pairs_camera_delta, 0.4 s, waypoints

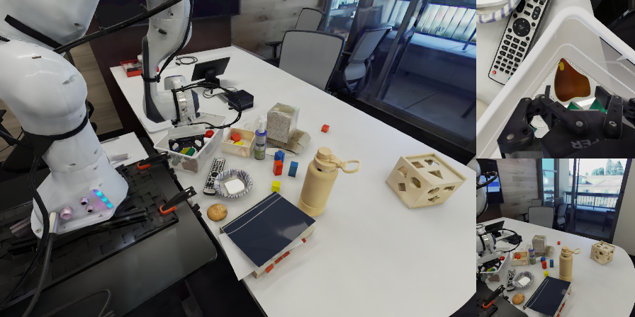R -208 5 980, 6 87 48, -96 18 -20, 80. Camera 684, 0 -75 -66

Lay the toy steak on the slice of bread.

position x=-4 y=+19 z=+14 rotation rx=+0.8 ry=+0.2 rz=+0.3 grip=+1
